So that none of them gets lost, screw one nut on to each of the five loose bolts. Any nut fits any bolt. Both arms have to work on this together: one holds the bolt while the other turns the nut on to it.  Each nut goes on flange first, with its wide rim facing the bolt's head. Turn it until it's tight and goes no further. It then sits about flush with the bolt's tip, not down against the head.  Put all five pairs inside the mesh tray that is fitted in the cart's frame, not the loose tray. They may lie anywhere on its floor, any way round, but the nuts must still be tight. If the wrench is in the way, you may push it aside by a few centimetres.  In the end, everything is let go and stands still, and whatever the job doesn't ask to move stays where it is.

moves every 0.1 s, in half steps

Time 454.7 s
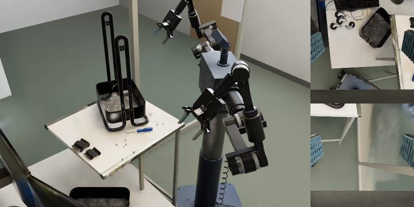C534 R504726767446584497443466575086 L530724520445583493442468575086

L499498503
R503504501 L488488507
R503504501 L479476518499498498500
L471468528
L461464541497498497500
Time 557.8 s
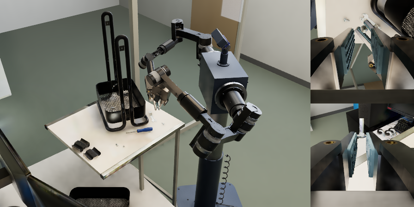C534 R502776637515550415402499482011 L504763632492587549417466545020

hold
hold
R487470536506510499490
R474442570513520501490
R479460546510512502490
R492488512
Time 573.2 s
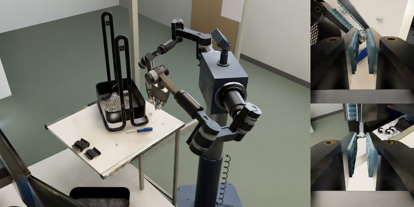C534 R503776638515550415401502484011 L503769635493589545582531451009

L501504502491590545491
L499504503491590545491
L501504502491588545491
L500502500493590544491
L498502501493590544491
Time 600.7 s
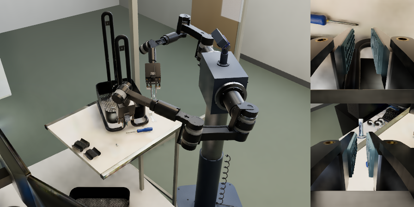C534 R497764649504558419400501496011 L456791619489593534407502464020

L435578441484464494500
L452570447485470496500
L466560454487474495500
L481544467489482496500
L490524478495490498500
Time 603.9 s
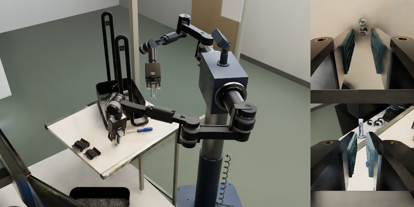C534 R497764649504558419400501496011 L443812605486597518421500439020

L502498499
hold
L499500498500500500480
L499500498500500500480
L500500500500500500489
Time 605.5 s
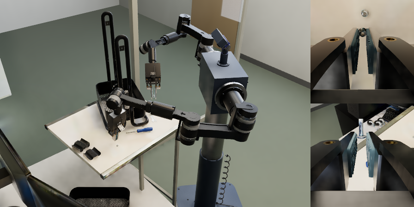C534 R497764649504558419400501496011 L442803605486597518432504427008

L499500498513400481492
L500500500513400481492
L500500500513398481492
L501500502514398483492
L500500500516398482492
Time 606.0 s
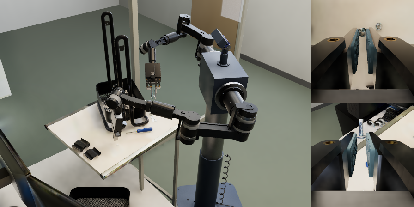C534 R497764649504558419400501496011 L443803605487598517537521410008

L499500498516398482492
L500500500513398481492
L500500500513400481492
L501500502514400483492
L500500500514400483492
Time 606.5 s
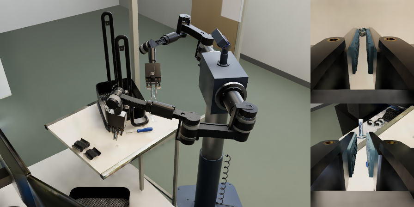C534 R497764649504558419400501496011 L443803604487598518598515488008

L499500498515398480492
L500500500515400480492
L500500500507446490492
L501500502502490499492
hold
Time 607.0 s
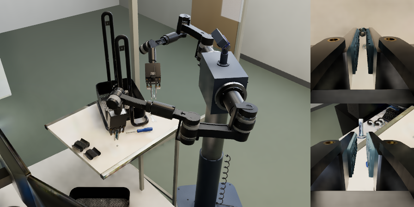C534 R497764649504558419400501496011 L443803604487597519591504541008

hold
hold
L502494504
L507480516503502501492
L517460534505506502492
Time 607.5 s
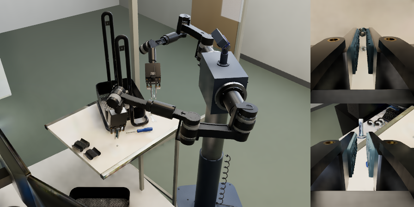C534 R497764649504558419400501496011 L444802606487597519591504541008

L531442545505508502492
L546430554508510503492
L561424559510512502492
L577424556507512501492
L593428553506512499492
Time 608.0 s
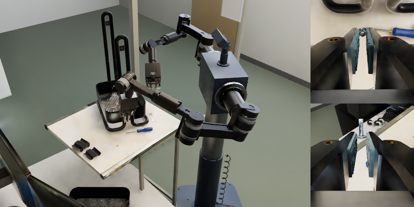C534 R497764649504558419400501496011 L458784621487595527594503533008

L608432547504514500492
L618442535502514499492
L621454526501514497492
L616468517498512496492
L608478507498510496492
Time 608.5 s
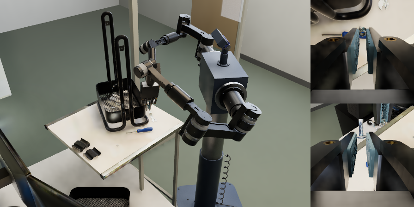C534 R497764649504558419400501496011 L492770630493595530598500520008

L590486502499508498492
L569492498497506499492
L540496498
L513498499
hold
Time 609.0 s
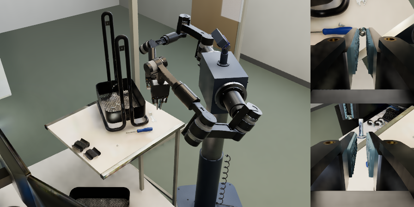C534 R497764649504558419400501496011 L504768630495596529599500517008

hold
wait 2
R506514484496494500490
R522546451490486498490
R534570428484482494490
R533560440487484495490
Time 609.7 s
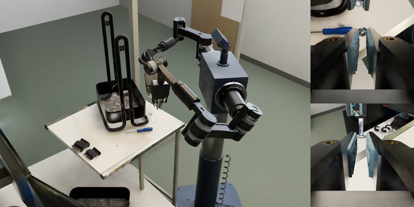C534 R501774640513551415401501486011 L504768630495596529599500517008

R518528472496494495490
R504506494
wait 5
L499500503
L498498505
L500498504
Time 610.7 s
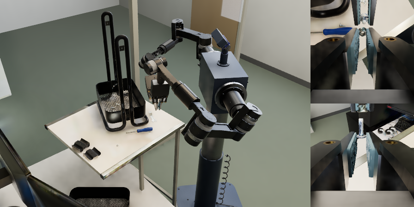C534 R503776637515550415401502484011 L504768630495596529599500517008

L500500504
L498500505
L498498505
L498498505
L498500505
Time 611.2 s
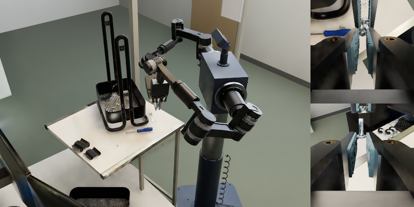C534 R503776637515550415401502484011 L503768632495596529599500517008

L500500504
L500498504
L500498504
L499502503
L499504503
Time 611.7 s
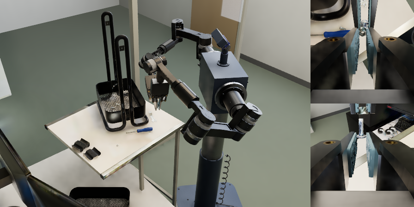C534 R503776637515550415401502484011 L503768632495596529599500517008

L499504503
L499504503
L499504503
L500504504
L500504504
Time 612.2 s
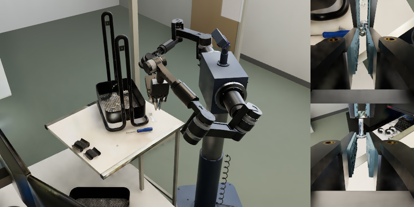C534 R503776637515550415401502484011 L503769633496596529599500517008

L499504503
L499504503
L499504503
L501506502
L501506502
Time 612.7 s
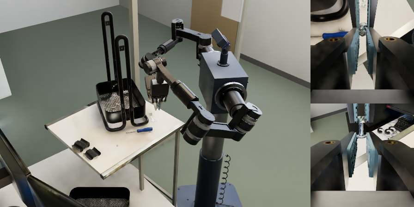C534 R502776637514551415401502484011 L503770634495596529599500517008

L499504503
L500500500
L500500500
L500500500
L500498500
L500496500
hold
L500500500499514507492
L498500501496530517492
L498500501497532519492
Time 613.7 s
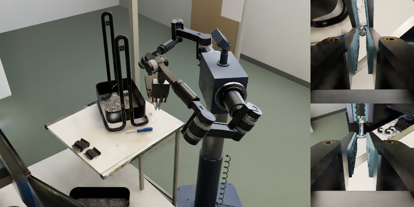C534 R502776638515551415401502484011 L503770634492595529600508503008

L498500501497532519492
L498500501497532519492
L498500501497532519492
L498500501495532519492
L498500501495530519492
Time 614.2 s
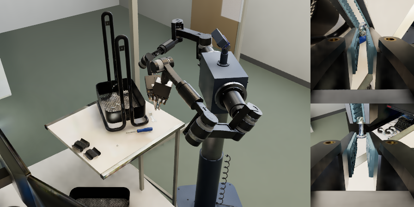C534 R502776638515551415401502484011 L502770634484594529594523474008

L498500501496532517492
L496498502496532517492
L496500502497530519492
L498502501497532519492
L498502501497532519492
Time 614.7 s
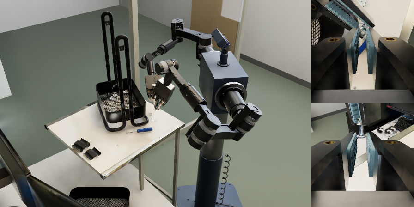C534 R502776638515550415401502484011 L502770634478592532576537446008

L498502501497532519492
L496500502497532519492
L499500503497532519492
L499502503497532519492
L498500501496532517492
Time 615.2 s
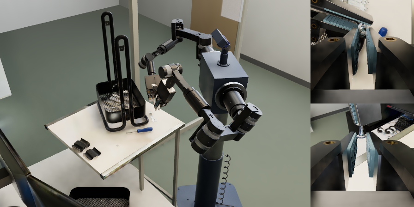C534 R502776638514551415401502484011 L501770635472588538544547424008

L498500501496530517492
L499500503497530519492
L499500503497532519492
L501500502497532519492
L498500501497532519492
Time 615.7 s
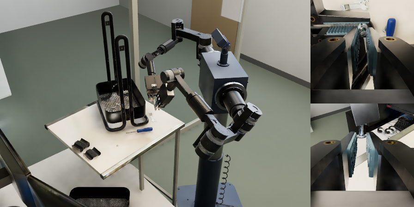C534 R502776638514551415401502484011 L501769635469584545510550414008

L501500502496532517492
L501500502496530517492
L498500501497532519492
L498500501497532519492
L501500502496530517492
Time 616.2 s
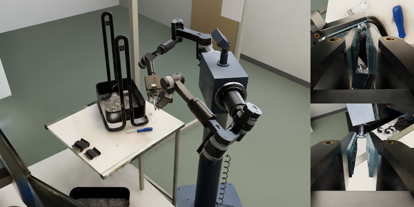C534 R502776638514551415401502484011 L501769636469580551478546414008

L501498502496532517492
L501500502497532519493
L500500500500500500493
L500500500500500500493
L500498500499510507493
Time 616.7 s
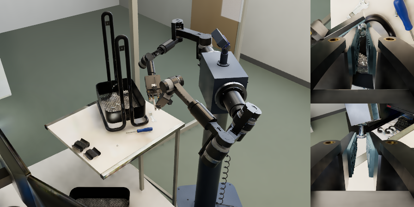C534 R502776638514551415401502484011 L501769636470578555459541419008

L502498499
hold
hold
L500500500500500500525
L500500500500500500525
L500500500500500500522
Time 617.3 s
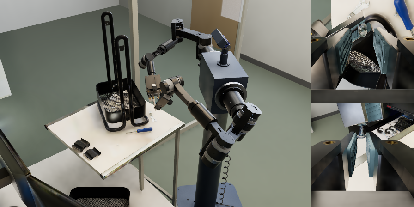C534 R502776638515550415401502484011 L501769636471578555458541419027

L500500500500500500505
hold
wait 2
L508476483
L518452466
L510468478485538526500
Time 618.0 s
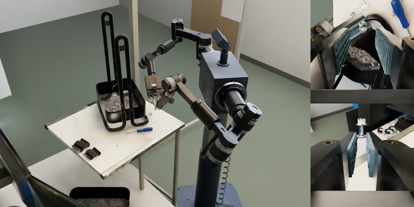C534 R502776638515550415401502484011 L503763632470578555451537421031

L500492496472574551500
L500500500485544531500
L500500500498506505500
hold
hold
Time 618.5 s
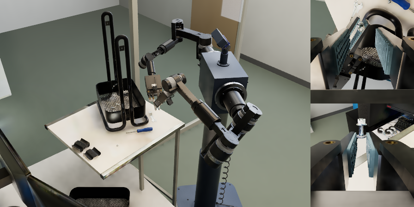C534 R502776638515550415401502484011 L504763632471578555427519434031

R487470536506510499490
R474442570513520499490
R466432583516524502490
R467432584516524502490
R466430583516522502490
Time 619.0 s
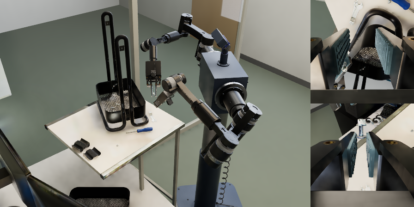C534 R496761655500560420400505503011 L504763632471578555427519434031

R468430582516522502490
R470432581516522502490
R468430582516524502490
R470430581518524501490
R470430581518522501490
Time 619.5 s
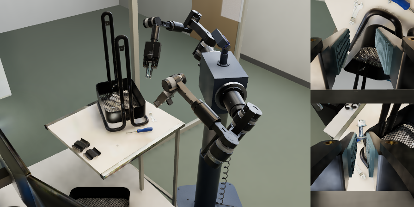C534 R489745675485571431403503524011 L504763632471578555427519434031

R481460546517478534490
R495488509519432564490
R500500500518422566490
R500500500518424566490
R498500501518424566490
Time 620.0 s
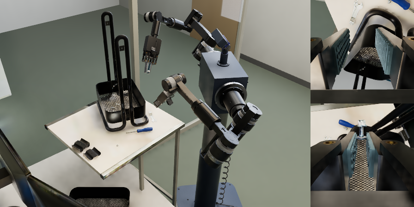C534 R487740681481574435422449464011 L504763632471578555427519434031

R500500500519422568490
R500500500512458536490
R500500500502494505490
hold
hold
R485510500503500501490
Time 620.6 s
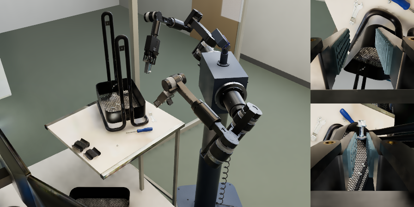C534 R486740681481574436448437442011 L504763632471578555427519434031

R446538497510496509490
R403576492522492516490
R376610487530488519490
R367636480536484523490
R372656473538478522490
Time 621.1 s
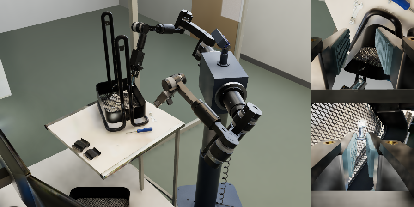C534 R460762679473583451463444425011 L504763632471578555427519434031

R391656471537474521490
R418644468534476518490
R446616471528480514490
R471572480517486508490
R492528491505494502490
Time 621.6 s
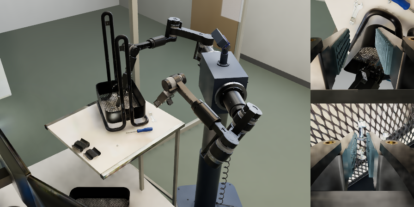C534 R440794672469590469488464408011 L504763632471578555427519434031

R499506498
hold
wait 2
R500500500500500500516
R500500500500500500516
R500500500500500500515
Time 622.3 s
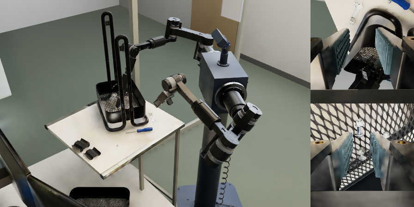C534 R440794672469590469488464407023 L504763632471578555427519434031

R500500500500500500506
hold
hold
hold
R517456508
R531412515
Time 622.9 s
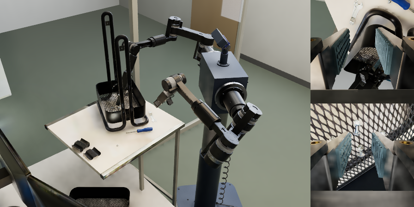C534 R442788673469590469488464407025 L504763632471578555427519434031

R551402517493492503500
R572412514486484504500
R580418513486480502500
R575418517485482505500
R577416516485482505500
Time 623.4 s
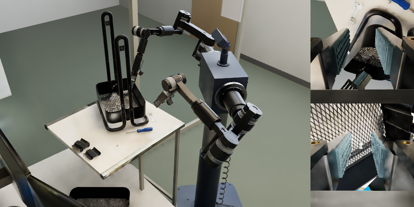C534 R459768676472585456502455411025 L504763632471578555427519434031

R575416517484482503500
R576416515484482503500
R577416516484482503500
R576418515484482503500
R579416516484482503500
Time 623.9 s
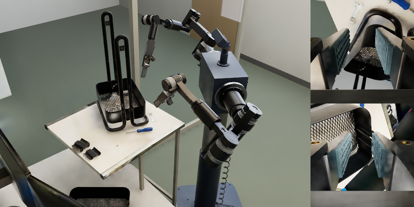C534 R483744680480576438520441422025 L504763632471578555427519434031

R543452509492490501500
R508488503
hold
hold
L496502500498502501500
L483512496492504501500
